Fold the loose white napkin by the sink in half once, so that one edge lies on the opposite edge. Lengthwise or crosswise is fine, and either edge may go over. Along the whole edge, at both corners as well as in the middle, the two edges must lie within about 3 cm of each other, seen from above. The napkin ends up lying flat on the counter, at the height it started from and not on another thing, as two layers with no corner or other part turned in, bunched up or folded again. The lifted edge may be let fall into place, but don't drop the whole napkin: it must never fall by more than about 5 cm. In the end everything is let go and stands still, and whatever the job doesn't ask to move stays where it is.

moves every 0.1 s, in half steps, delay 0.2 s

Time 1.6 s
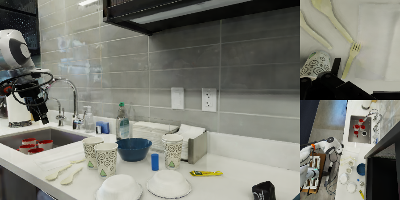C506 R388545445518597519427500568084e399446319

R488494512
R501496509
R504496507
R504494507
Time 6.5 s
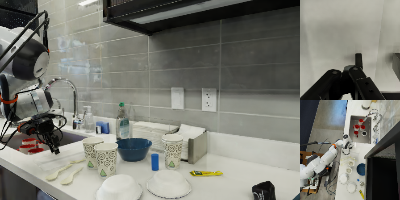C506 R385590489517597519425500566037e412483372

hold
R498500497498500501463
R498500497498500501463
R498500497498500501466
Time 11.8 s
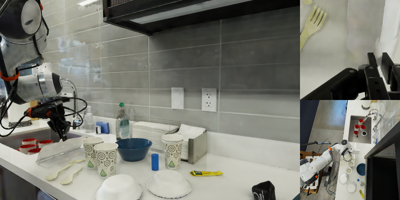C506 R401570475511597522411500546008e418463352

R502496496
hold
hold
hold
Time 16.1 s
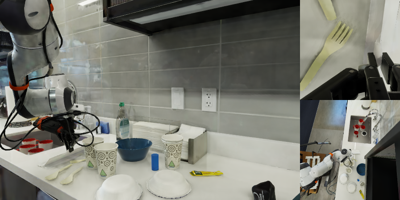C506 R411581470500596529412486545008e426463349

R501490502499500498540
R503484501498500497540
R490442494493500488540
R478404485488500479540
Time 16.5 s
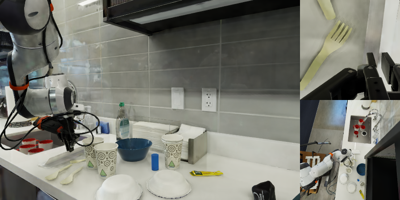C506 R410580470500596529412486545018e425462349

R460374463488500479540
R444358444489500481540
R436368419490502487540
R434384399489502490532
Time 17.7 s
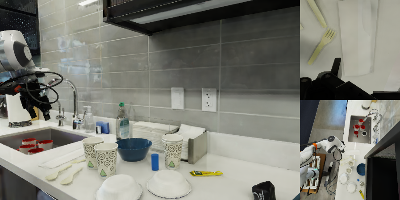C506 R390544453512596525412499547084e402447324

R505508481494496501500
R499502487
R497498490
R497496495
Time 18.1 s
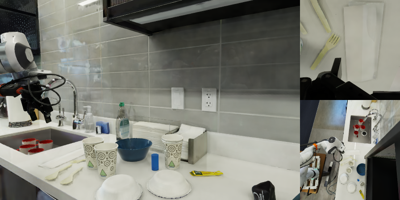C506 R391546451511597523411499546084e401447323

R499496498
hold
hold
hold
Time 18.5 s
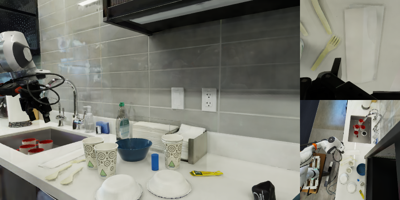C506 R390545450512597523411500546084e401447323

hold
hold
hold
hold
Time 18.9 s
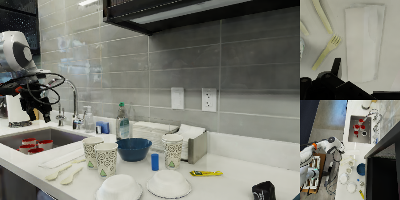C506 R391545450512597523411500546084e401447322

hold
hold
hold
hold
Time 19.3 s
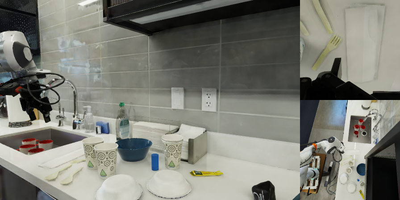C506 R391545450512597523411500546084e401447322

hold
hold
hold
hold
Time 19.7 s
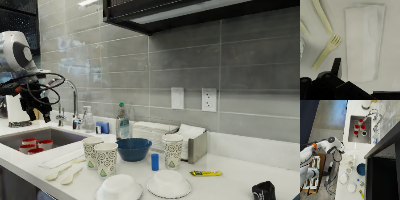C506 R391545450512597523411500546084e401447322

done
